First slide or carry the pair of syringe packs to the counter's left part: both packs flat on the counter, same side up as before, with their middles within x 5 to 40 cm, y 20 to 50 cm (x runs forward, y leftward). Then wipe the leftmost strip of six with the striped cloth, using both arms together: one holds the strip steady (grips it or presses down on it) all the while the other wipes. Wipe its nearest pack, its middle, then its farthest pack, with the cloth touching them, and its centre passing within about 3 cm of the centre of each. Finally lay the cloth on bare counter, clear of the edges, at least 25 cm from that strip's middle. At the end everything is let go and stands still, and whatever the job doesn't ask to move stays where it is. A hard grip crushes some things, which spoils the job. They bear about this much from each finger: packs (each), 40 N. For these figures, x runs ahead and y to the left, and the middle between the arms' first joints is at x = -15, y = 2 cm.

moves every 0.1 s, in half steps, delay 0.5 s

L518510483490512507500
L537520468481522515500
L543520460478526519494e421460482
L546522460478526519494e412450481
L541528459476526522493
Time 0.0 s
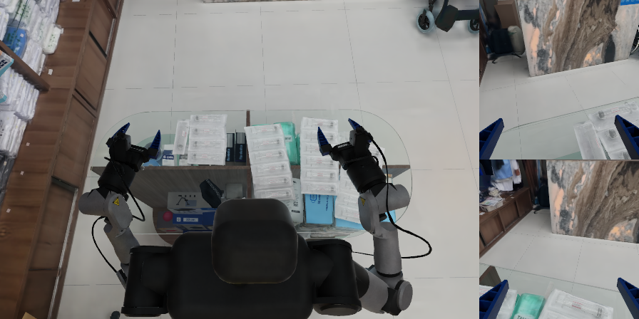C572 R575742360472528592596502528102e601748234 L419743359525525593597498475102e418766246

L544528458475528519500
L545520461478528519495e432440511
L545520461478528519500e428430513
L541526459477528520494
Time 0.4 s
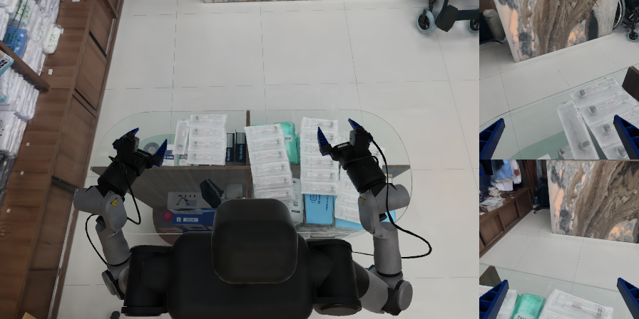C572 R575742360472528592596502528102e601748234 L427747352536542583591504458097e407761245

L543524460477526520500
L545520461478526519495e451428541
L545520461478528519500e453416542
L535522464477528520495
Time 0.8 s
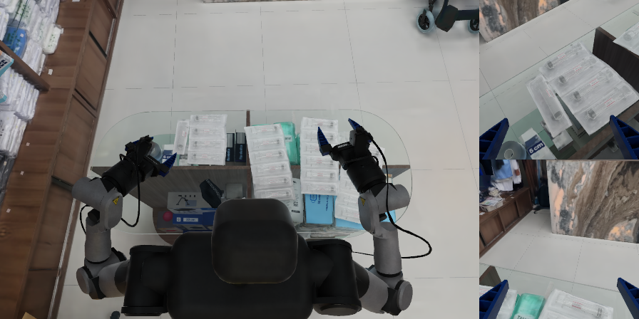C572 R575742360472528592596502528102e601748234 L437753344544561566580507440091e394750248

L534518468477526517500
L535514471482530514494e486436552
L535514471487534510500e488440539
L530518470494534505495
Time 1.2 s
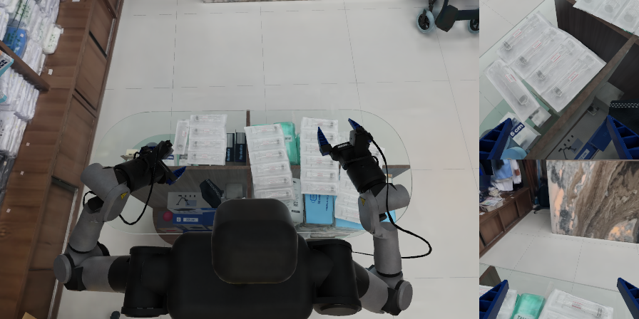C572 R575742360472528592596502528102e601748234 L445757336546575548568505427086e386738254

L533516470498538499500
L536516469498538496495e499486512
L535516471498538496500e498478516
L526516472500538497495
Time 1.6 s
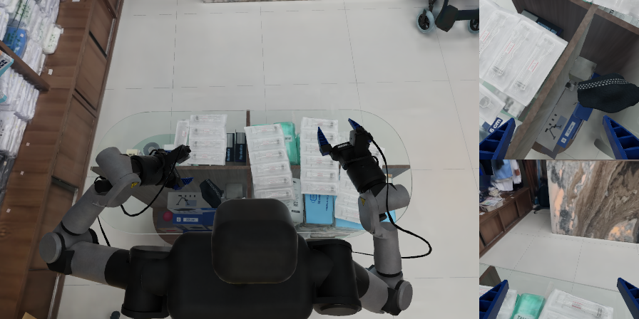C572 R575742360472528592596502528102e601748234 L454762328545586524547500412079e382726265

L528514473498536496500
L529514475498538496494e510494530
L531512476498538496500e510486533
L525514477498536499495
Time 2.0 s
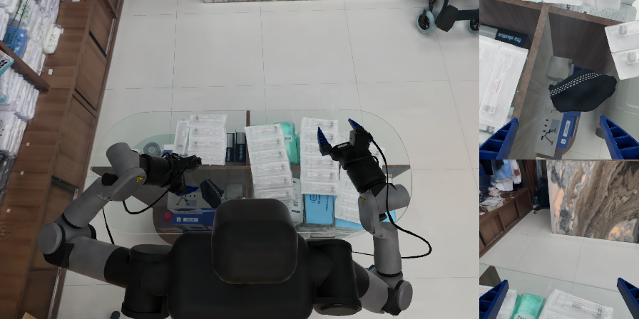C572 R575742360472528592596502528102e601748234 L461765322551585511523498403074e382723269

L528512473498538496500
L531512473498540496495
L531512476498538496500e523490543
L531512476498538496494e521482541
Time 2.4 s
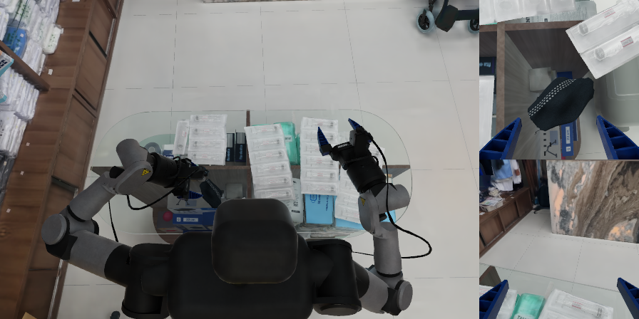C572 R575742360472528592596502528102e601748234 L468768316554584493491497400067e385723275

L523514477498538499500
L528512473500538497495
L529512475498538496500
L529514475498540496495e537492543
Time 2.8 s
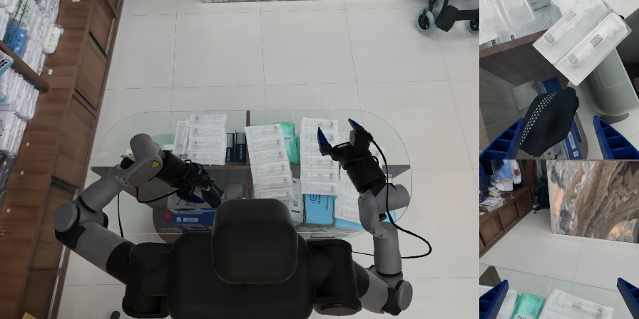C572 R575742360472528592596502528102e601748234 L473771310552582479466497406063e389725281

L529514475500540497500e537482543
L515508487500522500500
L514506488498518499500
L515508487500524497500
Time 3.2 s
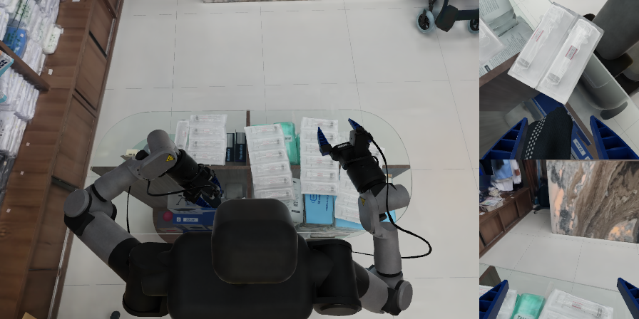C572 R575742360472528592596502528102e601748234 L480774304545581462438498421056e396725290

L519508485500524497500e527478528
L509502492500514500500e511468521
L504502495502510501493
L506504495500512500493
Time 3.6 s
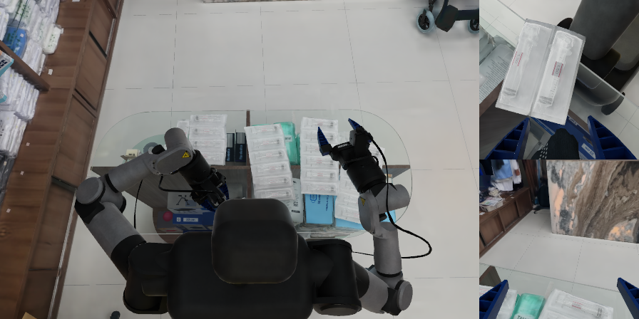C572 R575742360472528592596502528102e601748234 L484776300538580453423498436053e402723297

L509506492498514499500
L510504493500512500500e515472519
L510504493500512500500e514462521
L505504496502512501500
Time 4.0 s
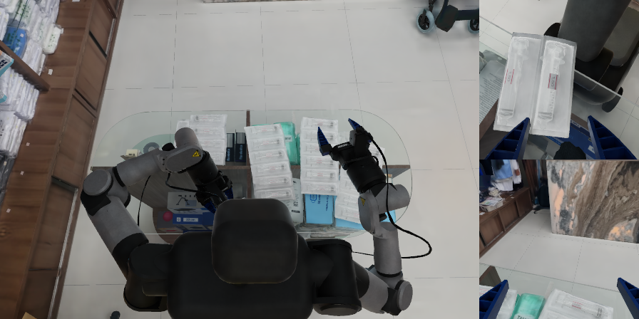C572 R575742360472528592596502528102e601748234 L486777297533579449416499446051e406721301

L502504497500506500500
hold
hold
hold
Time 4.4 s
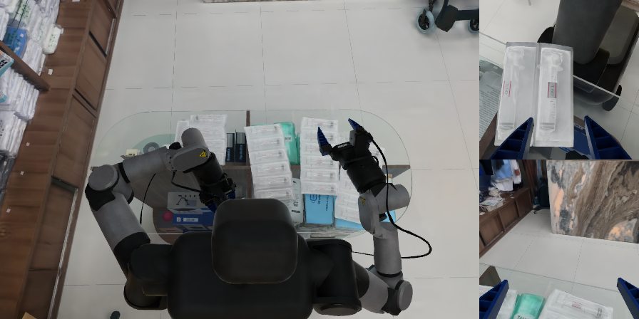C572 R575742360472528592596502528102e601748234 L488778295528579445411500455046e410719303

L510520487
L522542474
L524548465
L521544463e512500507
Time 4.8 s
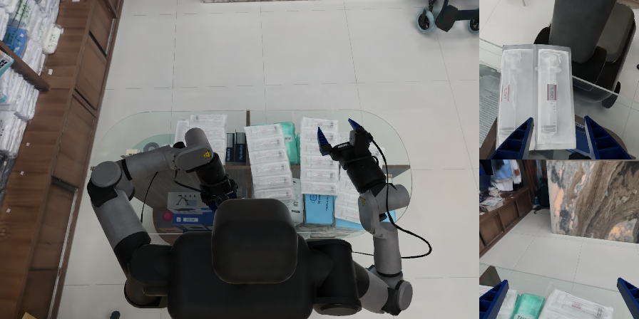C572 R575742360472528592596502528102e601748234 L489778294527579445410500457046e412718305

L518540463e511494508
L511536466
L507520480502502501494
L502506491500502500494
L501500498500500500487
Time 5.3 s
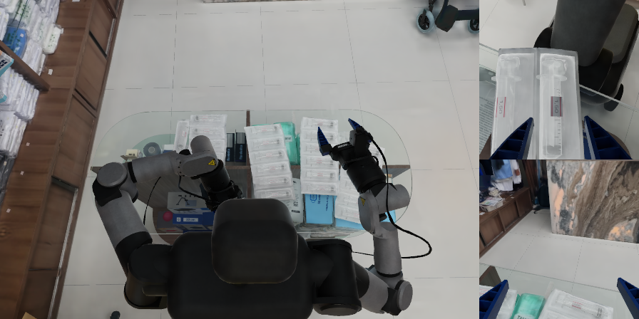C572 R575742360472528592596502528102e601748234 L494787289527579444410500456046e413721305

L501500498500500500487
L500500500500500500487
L500500500500500500487
L500500500500500500487
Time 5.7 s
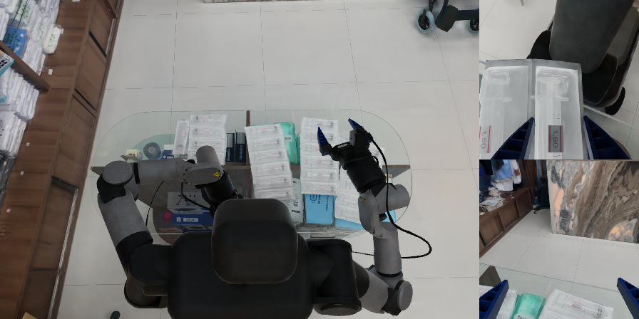C572 R575742360472528592596502528102e601748234 L495792285526579444410500457042e415721306

L500500500500500500494
L500500500500500500494
L499478504500500500494
L497454508500500500504
